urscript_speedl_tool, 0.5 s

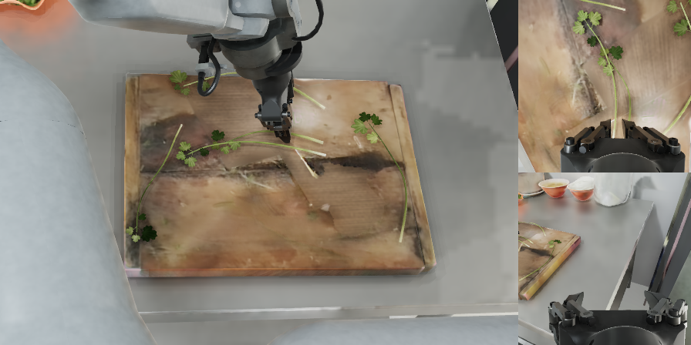R 628 696 347, -36 60 72, 89 -1 45, 89. L 168 810 507, 33 94 -2, 8 0 100, 18. Camera 874, 14 87 47, 99 -16 0

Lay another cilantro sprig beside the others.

speedl(in_tool([0.000, 0.000, 0.000, 0.00, 0.00, 0.00]), a=5) # right
rq_move(0) # right
speedl(in_tool([0.215, -0.075, -0.066, -0.46, 0.22, -1.65]), a=5) # left
rq_move(198) # left
